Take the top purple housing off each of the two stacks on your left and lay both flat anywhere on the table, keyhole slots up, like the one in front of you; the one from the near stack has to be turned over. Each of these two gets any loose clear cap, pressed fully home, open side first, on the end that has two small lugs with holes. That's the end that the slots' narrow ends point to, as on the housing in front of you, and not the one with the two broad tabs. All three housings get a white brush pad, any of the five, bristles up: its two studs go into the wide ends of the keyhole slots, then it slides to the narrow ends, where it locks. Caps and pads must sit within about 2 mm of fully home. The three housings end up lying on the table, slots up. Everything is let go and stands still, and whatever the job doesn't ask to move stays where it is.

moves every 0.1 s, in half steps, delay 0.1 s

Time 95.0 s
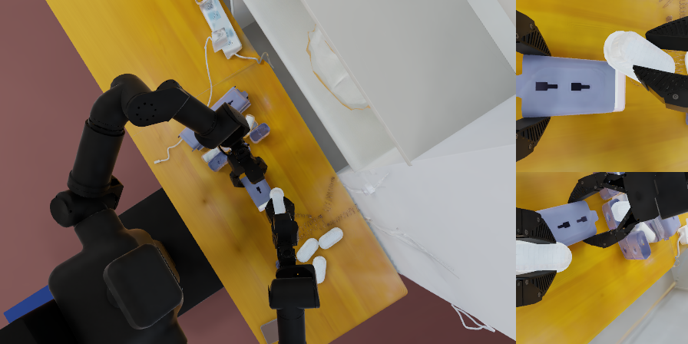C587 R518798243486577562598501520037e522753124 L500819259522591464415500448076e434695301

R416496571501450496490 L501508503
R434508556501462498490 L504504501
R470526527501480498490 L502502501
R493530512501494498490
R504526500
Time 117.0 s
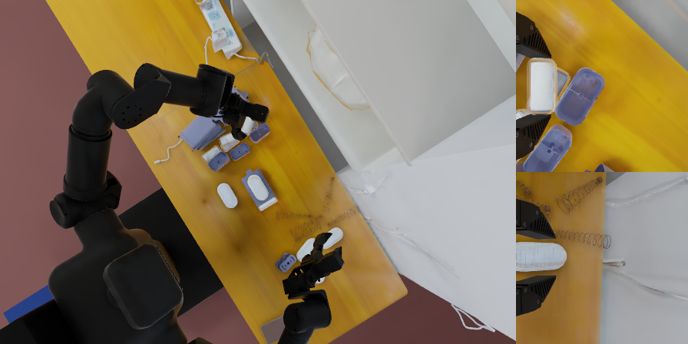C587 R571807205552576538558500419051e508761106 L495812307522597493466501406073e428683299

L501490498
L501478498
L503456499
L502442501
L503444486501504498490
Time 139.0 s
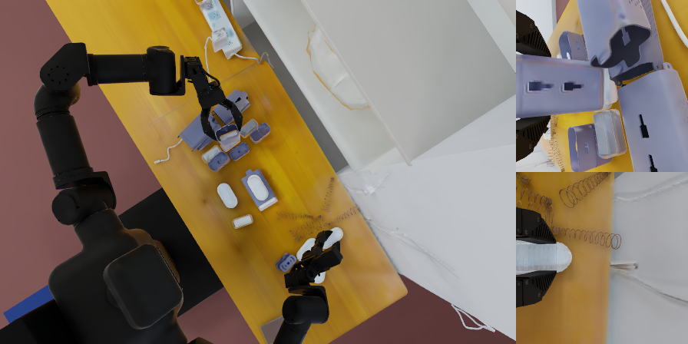C587 R572817207552576538559500419037e506763108 L480792294532559426592500540076e380720315

L498482499
L498466499
L501452498
L503442497
L503440497
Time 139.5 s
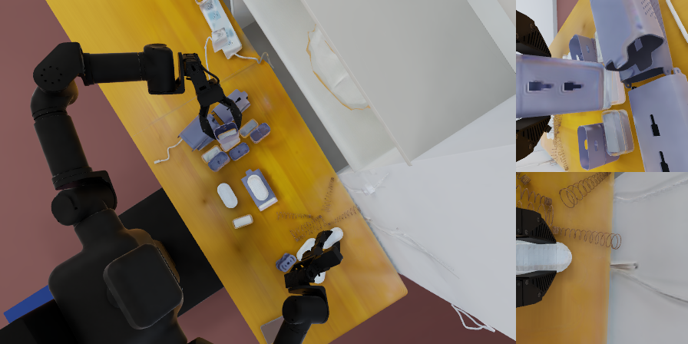C587 R572817207552576538559500419037e506763108 L479785294532560426592501540076e378719314

L503454499
L501466498
L499484497
L501492498
hold
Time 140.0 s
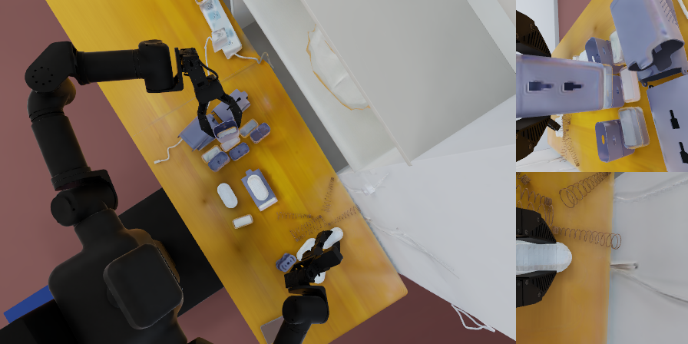C587 R572817207552576538559500419037e506763108 L480777294532560427592500540076e376718314

hold
L503492497496492505490
L508484495492480510490
L521482489483456522490
L529482485473438533490
L529486481470436536490
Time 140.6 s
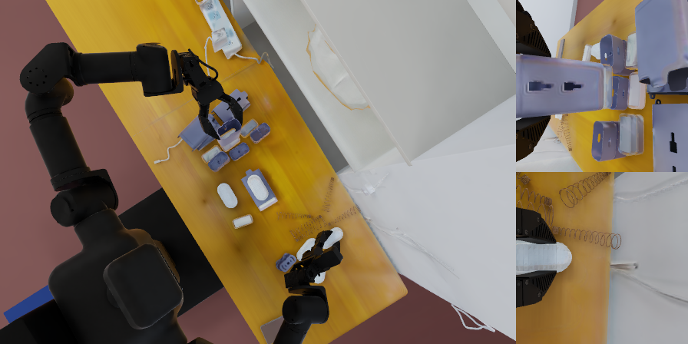C587 R572817207552576538559500419037e506763108 L484775292545556431573522565076e375717313

L530488483471434536490
L530494483469436537490
L532498484466438534490
L533510491462438533490
L532516489459436534490
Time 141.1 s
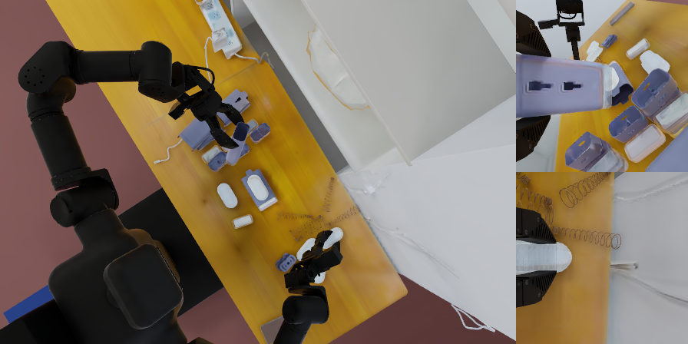C587 R572817207552576538559500419037e506763108 L492772288564554445518558579076e377714314

L530528488456438537490
L532530484452442536490
L534536483452444537490
L534538478450446537490
L536540473448450540490
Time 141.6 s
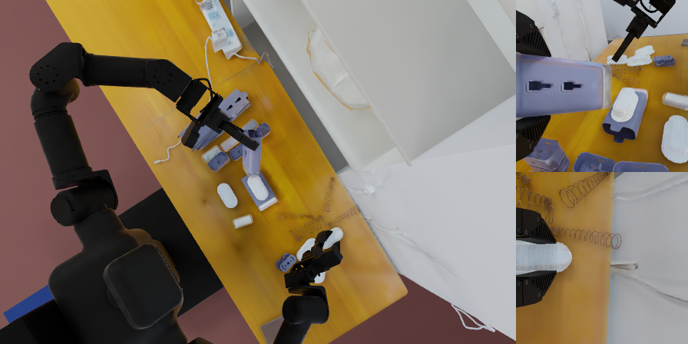C587 R572817207552576538559500419037e506763108 L503778285573557462454582534076e383716315

L536544473445452543490
R500482500 L539544470448458547490
R500466500 L541546471449462551490
R501434503 L548544473453466557490
R506408507 L552544477458468561490
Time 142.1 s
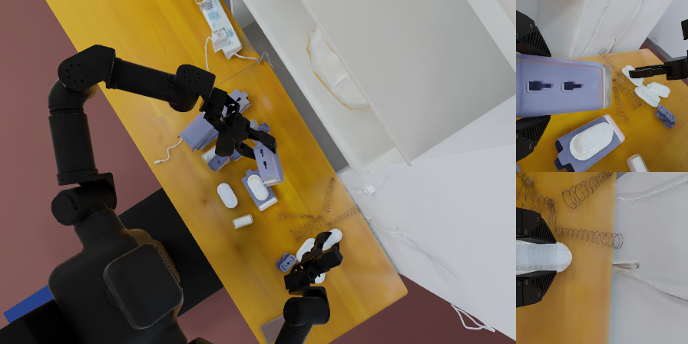C587 R571814206551578537559500419037e507762108 L513787278561567459421557477076e397715316

R496412526503488497490 L556544476465472564490
R484426543501476496490 L556548476473474567490
R459452574501456496490 L544560485484482548490
R440472602503440497490 L528572493494490528490
R432482607503436499490 L507586503497494514490
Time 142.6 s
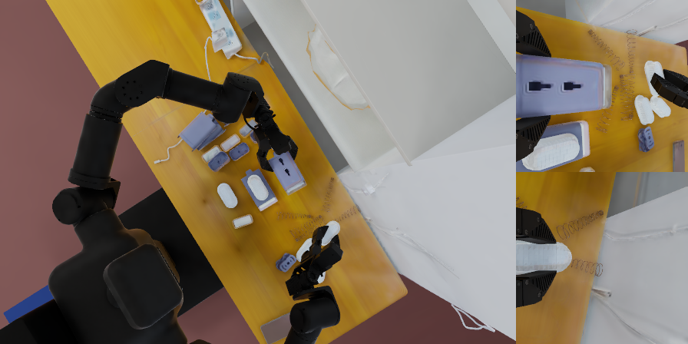C587 R564800217540578548577500436037e514757112 L526799271533580450414504450076e427714310

R432482607503434499490 L499588502
R434482608501434496490 L497576503
R432482607501436496490 L496564500
R429484608501434498490 L500540500
R429484608501434496490 L497528501
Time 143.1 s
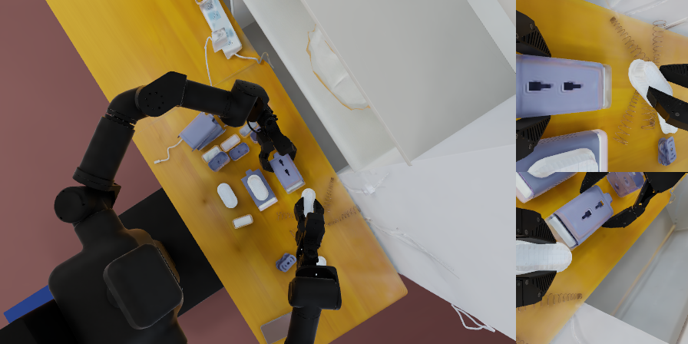C587 R545799243505577563600501491037e523752126 L526817271531581450414500448076e433723306

R430484606501434496490 L499514502
R428486606501434498490 L500506500
R443498590501444496490
R454508577501454496490
R476524542501474498490
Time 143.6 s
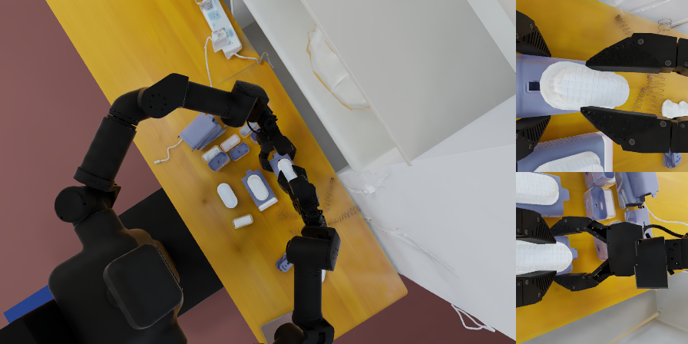C587 R527799269468577555587501549037e529744147 L526819272531581450415500448076e434725306

R494532517501492498490
R501526503
R495516502
R496502505
R498496506
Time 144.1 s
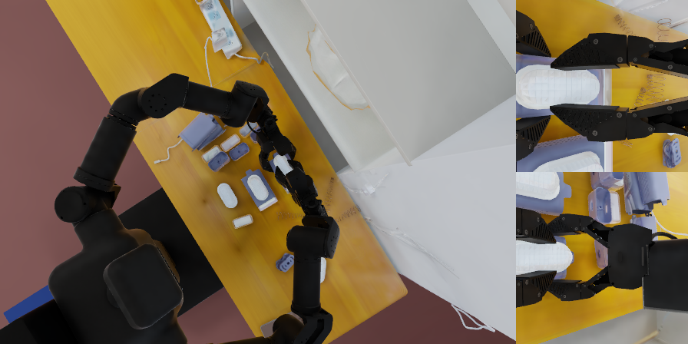C587 R526805271467577554585501552037e528744152 L526819272531581450414500448076e434725306

R500492506
R498492506
R498492506
R498492506
R498494506
R499496504
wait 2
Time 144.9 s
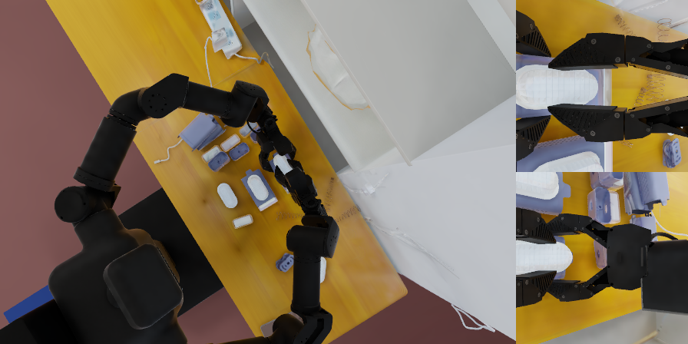C587 R526805271467577554585500552037e528744152 L526819272531581450414500448076e434725306

hold
R500504500
R500510500
R500510500
R501510498
R501510498
R499512497
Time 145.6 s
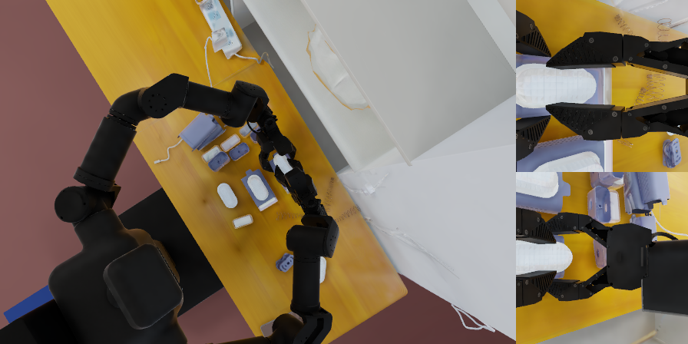C587 R526806272467577555585499552037e528745152 L526819271531581450414500448076e434725306

R499514497498502499490
R501514496
R499510497
R499508497
R500508496
R500508496
R500508496
R500508496
R500508496
R499506497
R499506497
R500506496
R500506496
R499506497
R499506497
R499506497
R499506497
R499506497
R497498497
R497490497
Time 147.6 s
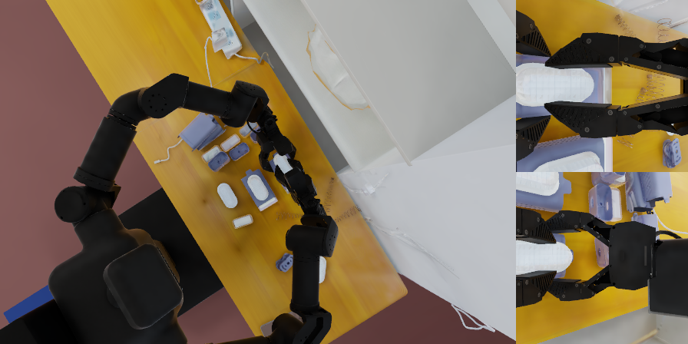C587 R526807272468577555586499552037e528745152 L526819271531581450414500448076e434725306

R497494497
R498494499
R499494502
R499496502
R499500502
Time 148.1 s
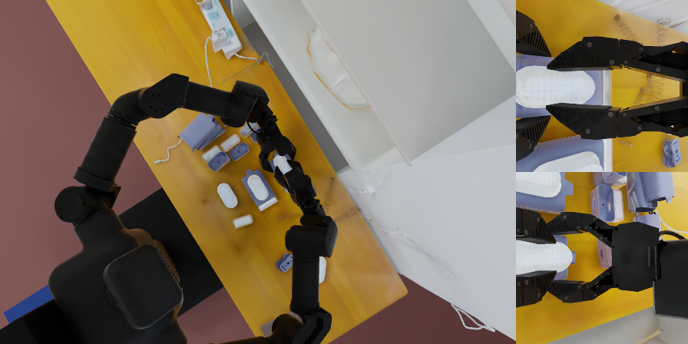C587 R526807271468578554586500551037e528745152 L526819271531581450414500448076e434725306

R499502502
hold
hold
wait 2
R504498495
R509498488
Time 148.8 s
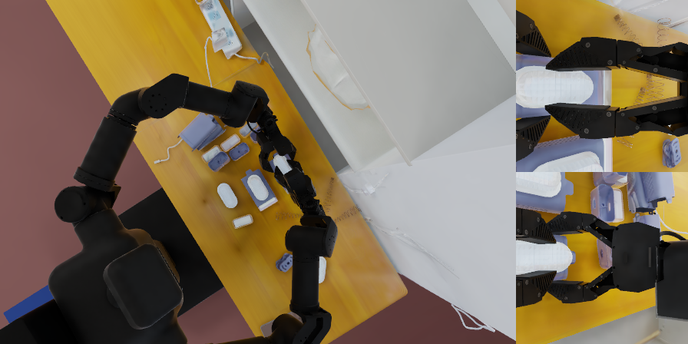C587 R526808271468577554586499552037e528746152 L526819271531581450414500448076e434725306

R512498485
R512498485
R519504484496504499490 L497504514501498503490
R529510481494506498490 L495508526503496503490
R537514475494508498490 L492512540505494504490
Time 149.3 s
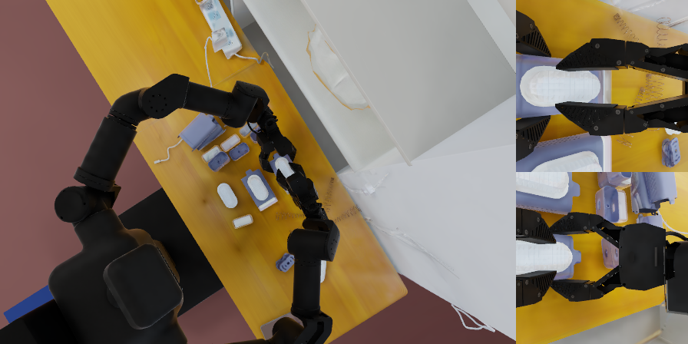C587 R527808268468577554586500552037e528745150 L526819271530581449414500448076e434725306

R547518471493510497490 L490514550507492503490
R552522468491510495490 L487518557507490503490
R561526463491512495490 L485522567509488505490
R558526464491512495490 L484522566509490505490
R500500500500500500490 L500500500500500500490
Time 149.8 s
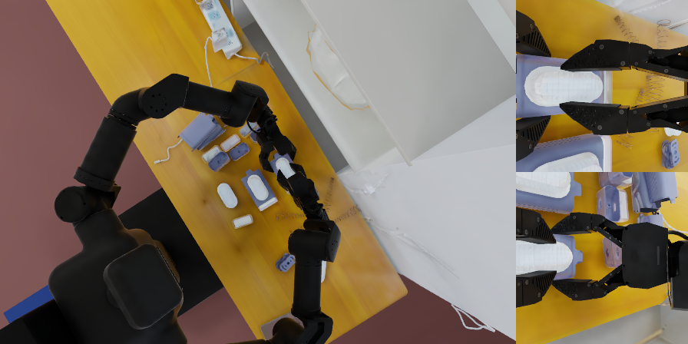C587 R528808268468577554586500552037e528745149 L526819271531580449415500448076e434725306

R500500500500500500490 L500500500500500500490
R503502499 L499500502
hold
hold
hold
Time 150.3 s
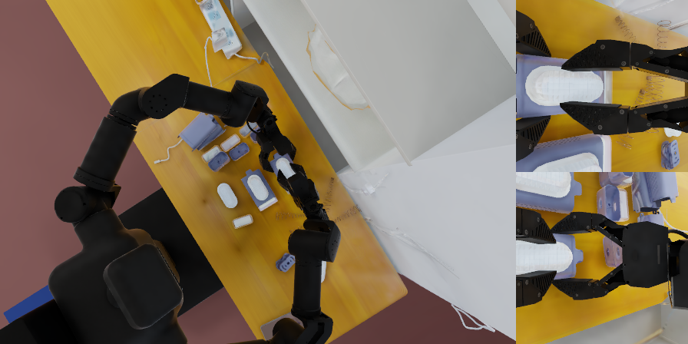C587 R528808268468578554586500551037e528745149 L526819271531580450415500447076e434724306

hold
R503500499
R501498496 L497500503502502501490
R501498496500500500520 L497500501502502501515
R503498497500500500520 L499500502502502501515
R503496499500500500517 L499498502502500501513
R499492504500498500508 L503490499498500499507
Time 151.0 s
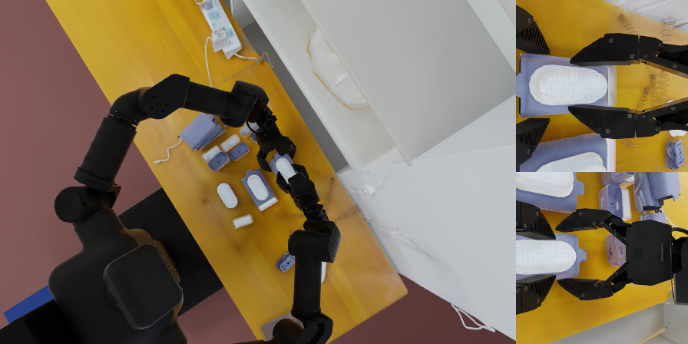C587 R529809267469578554586500550051e528744148 L526820272530582451415500448086e434723306

R504450489502496494500 L499448502
R512408474502496488500 L496410509
R511396455505484459509 L492394514501496498500
R505404440506474434509 L482404513503490499500
R496418432509458431514 L450440520501468503500
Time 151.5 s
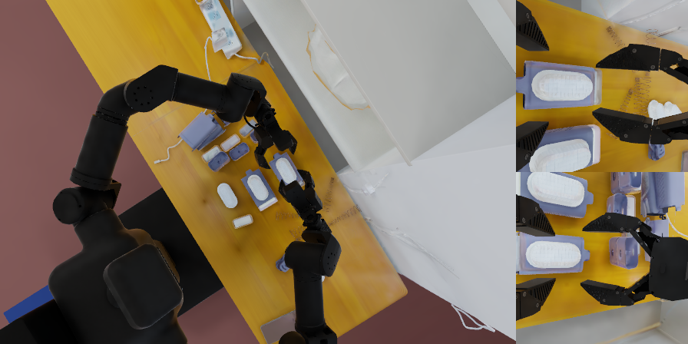C587 R532794259482583552581482556060e531737140 L524804275531582451416499445090e427714309

R492424435509446435510 L424468525500448506500
R496438437515442442512 L399492524500440511500
R495444445522438448508 L399492518501438509500
R499458446524438453510 L399492520501438509500
R501460453530438456507 L400492522501438509500
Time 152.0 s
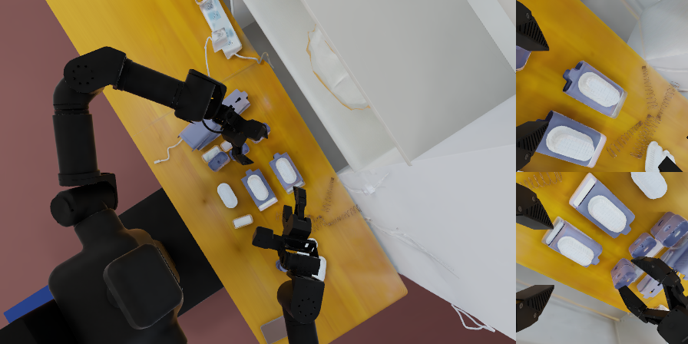C587 R530776243498576565515436576077e528724115 L500799284547585477462496408090e396709315

R505464457535440458508 L402492523500436506500
R507468458539442459505 L402492523500436506500
R506470462542444462507 L400494522501436509500
R508468462544446463505 L404494524502436507500
R507468464548448464507 L404496524500436506500
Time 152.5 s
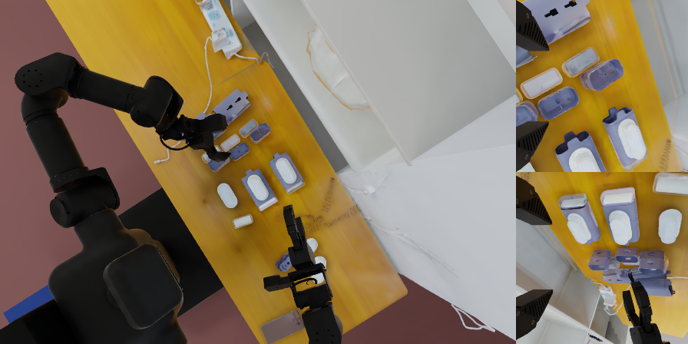C587 R529767235483552584458420542086e523722102 L476798292545589505518497402090e369720311

R507468471549454467505 L404496524500434506500
R503482480530472482500 L447496510499464502500
R501482481532472484500 L456498505499470504500
R498472476548460475500 L437496521500454506500
R501484479537470480500 L445500511499464504500
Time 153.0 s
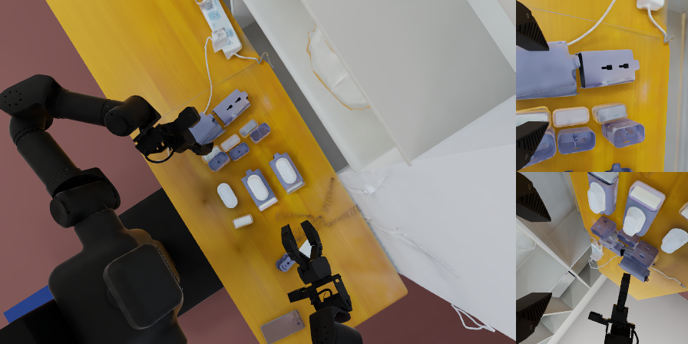C587 R530760228460524588432427489092e522723102 L457797298533591525560500420090e351733300

R500492489521482489500 L466500504499480502500
R499494497510492495500 L485498501500490500500
L496498499e496492500
Le500488504
hold
